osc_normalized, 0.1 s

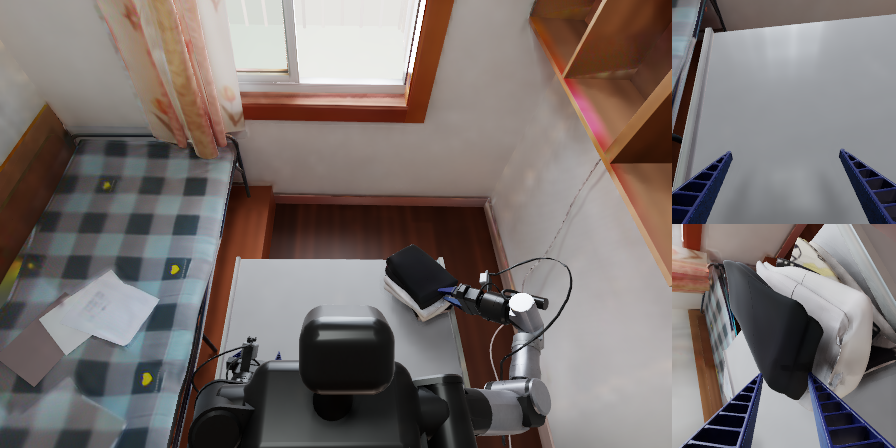R 418 -381 138, 57 58 -59, -28 -54 -80, 44. L 237 221 115, 80 -12 -59, -15 -99 0, 103. Camera -118 -3 1355, 56 -1 -83, -1 -100 1

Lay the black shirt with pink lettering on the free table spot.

[-0.006, -0.002, -0.003, 0.000, 0.000, 0.000, 1.00, 0.000, 0.000, 0.000, 0.000, 0.000, 0.000, -1.00]
